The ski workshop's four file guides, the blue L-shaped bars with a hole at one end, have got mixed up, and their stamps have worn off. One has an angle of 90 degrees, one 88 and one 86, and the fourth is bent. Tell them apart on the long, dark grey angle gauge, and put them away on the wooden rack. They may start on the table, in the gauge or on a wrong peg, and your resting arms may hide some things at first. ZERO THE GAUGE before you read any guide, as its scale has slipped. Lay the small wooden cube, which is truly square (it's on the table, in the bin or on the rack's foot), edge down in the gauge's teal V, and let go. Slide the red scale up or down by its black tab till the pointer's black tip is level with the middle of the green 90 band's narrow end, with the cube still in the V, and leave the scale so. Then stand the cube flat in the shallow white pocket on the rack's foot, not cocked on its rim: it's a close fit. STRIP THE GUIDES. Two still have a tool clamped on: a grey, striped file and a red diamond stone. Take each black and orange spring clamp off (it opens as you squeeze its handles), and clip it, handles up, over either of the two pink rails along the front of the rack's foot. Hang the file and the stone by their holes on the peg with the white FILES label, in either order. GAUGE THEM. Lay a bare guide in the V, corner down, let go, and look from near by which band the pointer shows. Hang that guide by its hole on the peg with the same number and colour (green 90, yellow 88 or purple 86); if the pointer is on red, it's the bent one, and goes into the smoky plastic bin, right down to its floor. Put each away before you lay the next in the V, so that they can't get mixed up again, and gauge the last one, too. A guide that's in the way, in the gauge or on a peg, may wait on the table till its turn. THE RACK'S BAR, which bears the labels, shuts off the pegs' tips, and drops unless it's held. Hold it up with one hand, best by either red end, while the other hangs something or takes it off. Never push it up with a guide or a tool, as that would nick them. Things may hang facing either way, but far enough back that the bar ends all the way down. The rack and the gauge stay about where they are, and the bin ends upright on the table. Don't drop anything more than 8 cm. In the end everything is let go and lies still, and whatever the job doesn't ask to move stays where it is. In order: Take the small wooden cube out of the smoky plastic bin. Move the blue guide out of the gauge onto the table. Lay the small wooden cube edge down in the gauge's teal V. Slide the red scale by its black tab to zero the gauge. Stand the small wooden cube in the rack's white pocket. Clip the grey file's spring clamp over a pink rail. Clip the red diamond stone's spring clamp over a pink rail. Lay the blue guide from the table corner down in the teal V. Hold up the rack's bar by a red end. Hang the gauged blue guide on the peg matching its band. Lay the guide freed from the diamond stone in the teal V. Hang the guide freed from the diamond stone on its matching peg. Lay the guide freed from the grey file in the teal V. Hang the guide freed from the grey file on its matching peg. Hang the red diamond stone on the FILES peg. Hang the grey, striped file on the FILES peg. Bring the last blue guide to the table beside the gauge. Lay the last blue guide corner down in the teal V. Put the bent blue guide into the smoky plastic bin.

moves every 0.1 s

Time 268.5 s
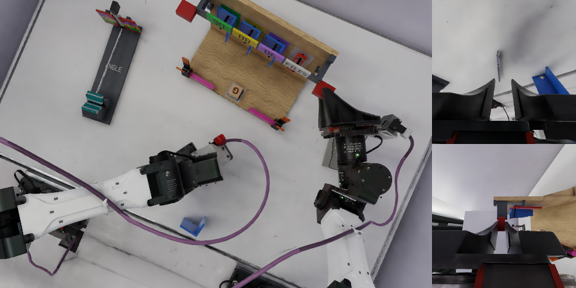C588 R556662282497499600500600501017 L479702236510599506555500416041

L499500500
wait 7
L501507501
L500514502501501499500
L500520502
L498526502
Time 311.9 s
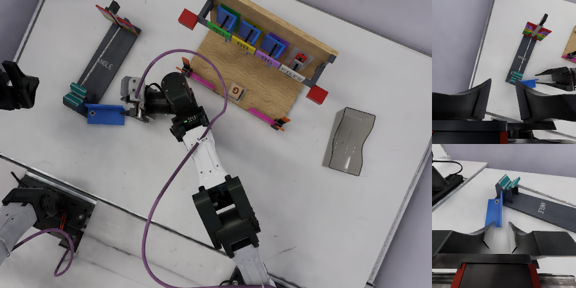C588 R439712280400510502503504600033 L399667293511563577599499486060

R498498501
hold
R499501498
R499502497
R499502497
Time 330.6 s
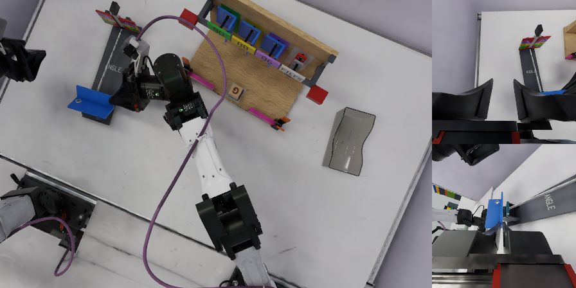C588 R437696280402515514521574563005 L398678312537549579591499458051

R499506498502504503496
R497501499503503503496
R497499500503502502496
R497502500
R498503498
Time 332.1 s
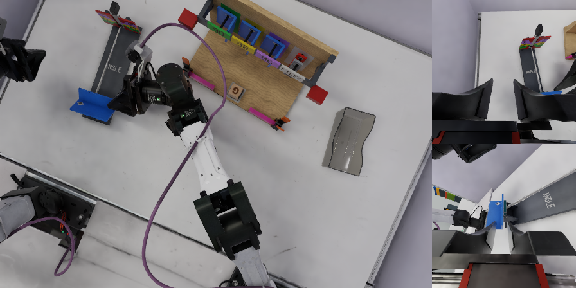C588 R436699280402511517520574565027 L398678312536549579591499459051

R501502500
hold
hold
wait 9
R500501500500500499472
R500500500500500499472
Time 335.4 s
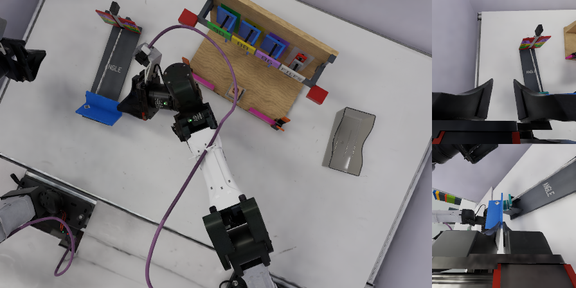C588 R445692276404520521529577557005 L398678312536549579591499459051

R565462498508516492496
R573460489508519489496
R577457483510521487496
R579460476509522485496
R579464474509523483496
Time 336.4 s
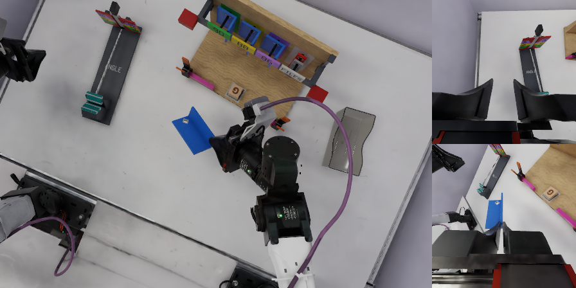C588 R502674255444547568580553530005 L398678312536549579591499459051

R586488472501524481496
R587492474501524481496
R588495475500523481496
R588497476500523481496
R589497478500522481496
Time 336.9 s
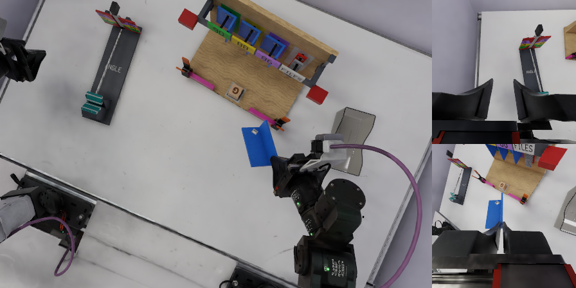C588 R535671245479556580594534500005 L398678312536549579591499459051

R588497479500522481496
R588495480500521481496
R587496486501520482496
R586496492502519482496
R577500508503514484496
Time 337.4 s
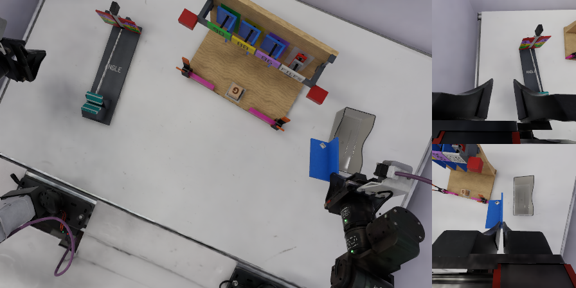C588 R567672236514560579594516471005 L398678312536549579591499459051

R570505524503511486496
R558504535504506488496
R551496539507505488496
R542484536510503488496
R536479532511503489496
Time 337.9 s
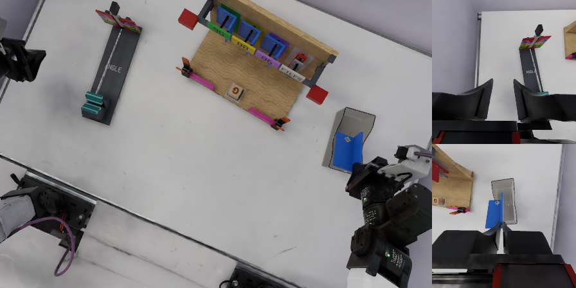C588 R582682242523564574593509463005 L398678312536549579591499459051

R530481527511502490496
R526486522510502491496
R521492518509501492496
R518497515508501493496
R515497512507501494496
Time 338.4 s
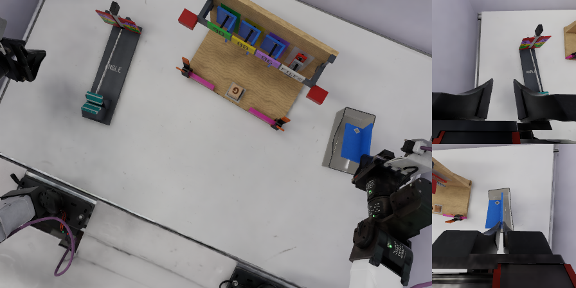C588 R586683246526559576593506463005 L398678312536549579591499459051

R513497510505501495496
R513494509505501496496
R513491509505501495496
R512491509505501496496
R512491509505501496496
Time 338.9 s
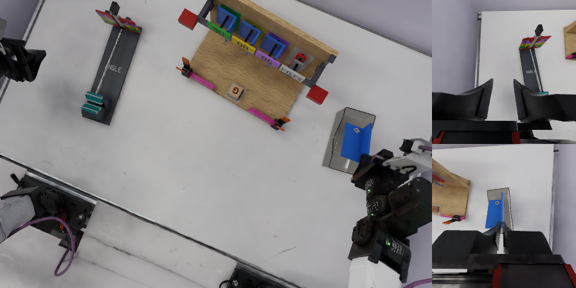C588 R587684247527559576593506463005 L398678312536549579591499459051

R511491508505500496496
R508491507504500496496
R505491506504500497496
R502493504
R501496502
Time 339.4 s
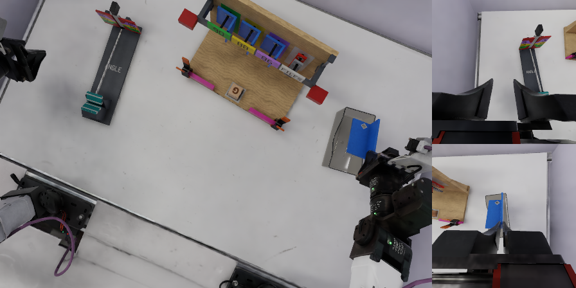C588 R589682249530555578592504462005 L398678312536549579591499459051

R500498501
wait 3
R500505500498499501496
R500512501497499501496
R501518501496499501496
R501523502496499501496
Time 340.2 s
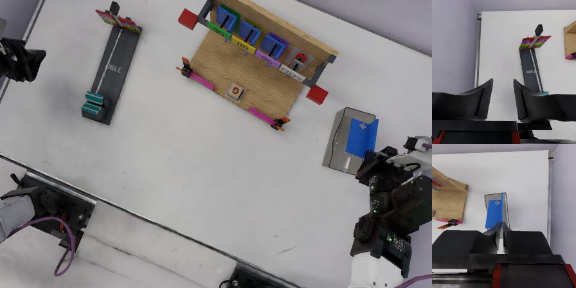C588 R590685249529557577593504462005 L398678312536549579591499459051

R501524501497499501496
R501524501
R499526499
R498529497
R498530497
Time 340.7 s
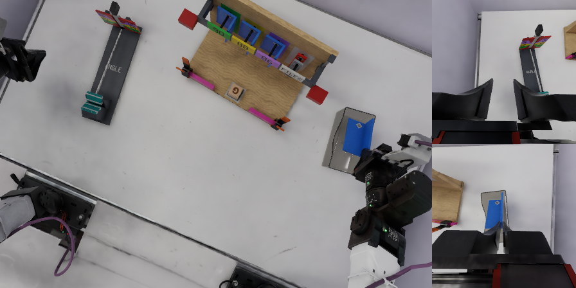C588 R590692250528557577593504463005 L398678312536549579591499459051

R498528497
R498526498
R498525497
R498519497
R498514497
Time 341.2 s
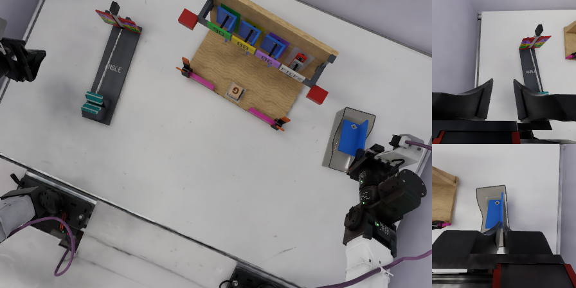C588 R591698250528557577593504463005 L398678312536549579591499459051

R498510497
R497508497
R497509496498499501514
R496510495498499501512
R496510495498499501510
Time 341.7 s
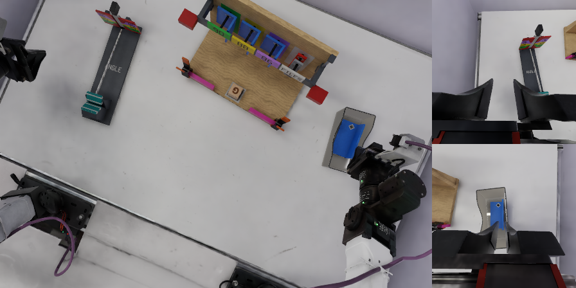C588 R591698251529556578593503463016 L398678312536549579591499459051

R495511494497499502500
R496509495497500502500
R497506497
R498505497
R498504497
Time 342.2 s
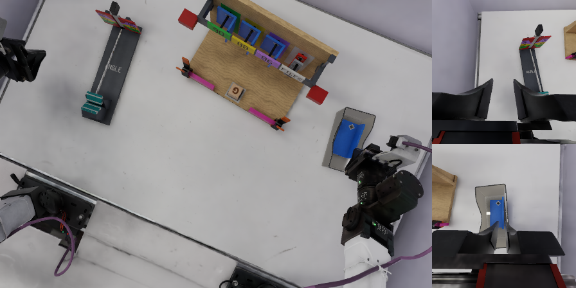C588 R591700250529557577593503463016 L398678312536549579591499459051

R498503498
R498503498
R498503498
R498502498
hold
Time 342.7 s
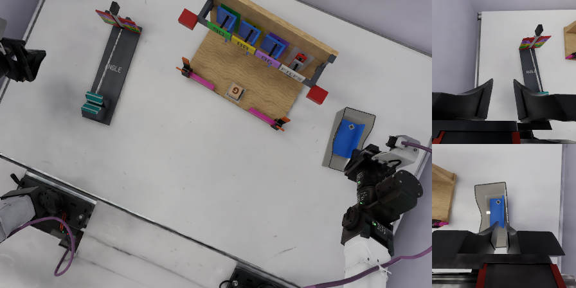C588 R590701249528558576593503463016 L398678312536549579591499459051

hold
hold
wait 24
R501490501
R500482501
R500465500
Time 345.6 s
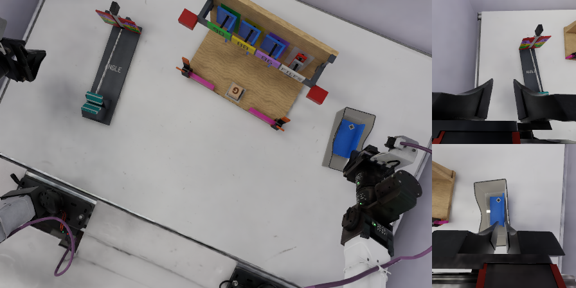C588 R589701248527560575593504463016 L398678312536549579591499459051

R501447502
R503438503
R501441501
R496456491
R492468483497500502500
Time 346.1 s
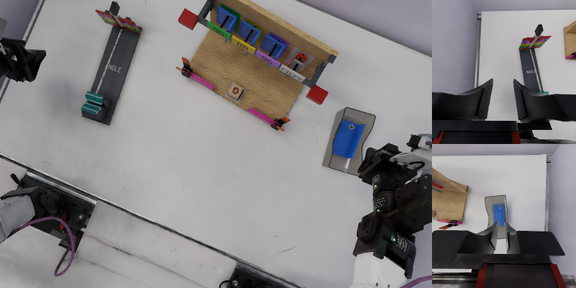C588 R590681249529556578593503463016 L398678312536549579591499459051

R489474475497500502520
R488472471498500501520
R491473474499500501519
R491479477499499501505
R494490486
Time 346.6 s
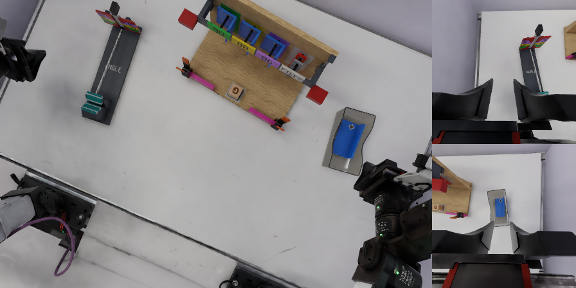C588 R587673240530557576592503461039 L398678312536549579591499459051

R496497493498497501500
R497499497499497501500
R498497499
R499497500
R499497500
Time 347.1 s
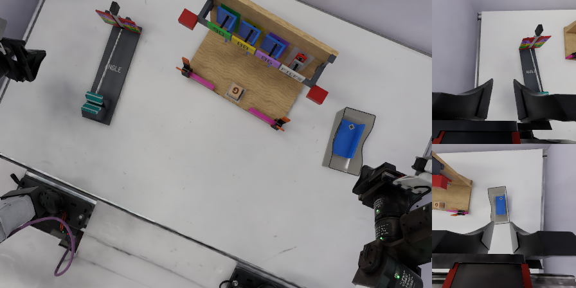C588 R586673239529559576592504462039 L398678312536549579591499459051

R499496500
R500496501
R500495501
R501495502
R502495502
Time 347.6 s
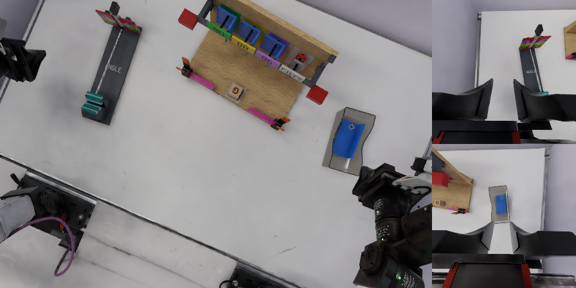C588 R585673239527559576593504464039 L398678312536549579591499459051

R502496501
R501498501
hold
hold
hold
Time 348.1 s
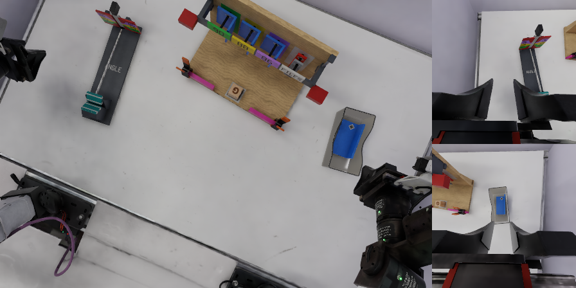C588 R586672239527558576593504464039 L398678312536549579591499459051

hold
hold
hold
hold
hold
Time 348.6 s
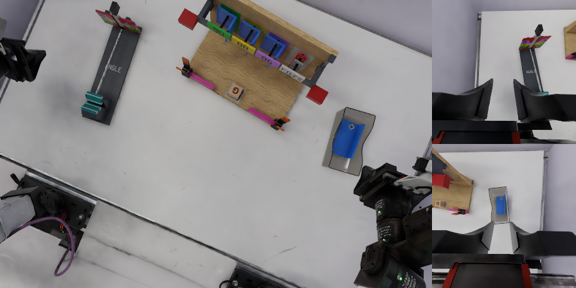C588 R586672239527558576593504464039 L398678312536549579591499459051

hold
hold
hold
hold
hold
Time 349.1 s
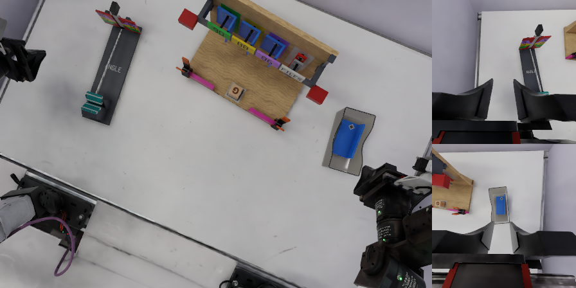C588 R586672239527558576593504464039 L398678312536549579591499459051

done
